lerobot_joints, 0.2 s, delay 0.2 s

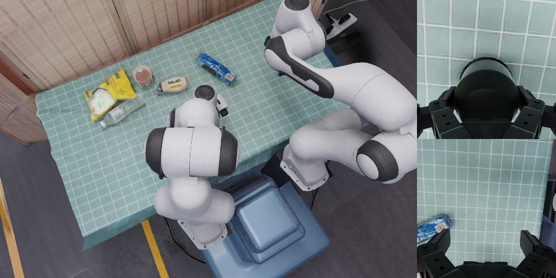R joints 0 -41 -1 -154 0 112 45, 322 -256 309, -2 0 -100, -100 2 2, 85. L joints -35 1 2 -162 -1 163 11, 305 48 63, -1 0 -100, -100 -3 1, 70. Camera -103 253 1368, 26 -14 -96, -47 -88 0
{"right_j1.pos": -0.4, "right_j2.pos": -41.4, "right_j3.pos": -0.7, "right_j4.pos": -154.4, "right_j5.pos": -0.2, "right_j6.pos": 112.0, "right_j7.pos": 45.5, "right_grip.pos": 100, "left_j1.pos": -35.5, "left_j2.pos": 1.4, "left_j3.pos": 1.9, "left_j4.pos": -161.9, "left_j5.pos": -0.9, "left_j6.pos": 162.9, "left_j7.pos": 10.6, "left_grip.pos": 83}

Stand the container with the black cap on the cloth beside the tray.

{"right_j1.pos": -0.4, "right_j2.pos": -41.4, "right_j3.pos": -0.7, "right_j4.pos": -154.4, "right_j5.pos": -0.2, "right_j6.pos": 112.0, "right_j7.pos": 45.5, "right_grip.pos": 100, "left_j1.pos": -31.3, "left_j2.pos": -6.8, "left_j3.pos": 5.0, "left_j4.pos": -166.9, "left_j5.pos": 1.8, "left_j6.pos": 160.0, "left_j7.pos": 15.1, "left_grip.pos": 35}
